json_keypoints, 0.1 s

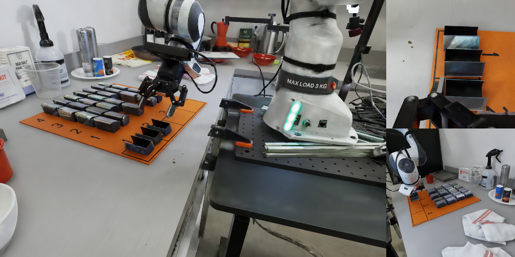R 370 80 64, 8 72 -69, 100 -7 4, 87. Camera 94 594 350, 25 -83 -50, -95 -32 5
{"arm": {"points": [360.1, -6.7, 146.8, 316.1, 83.5, 61.9, 423.2, 76.0, 66.4]}}

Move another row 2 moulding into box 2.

{"arm": {"points": [379.2, 9.2, 184.8, 339.4, 78.0, 79.9, 447.1, 70.2, 89.9]}}
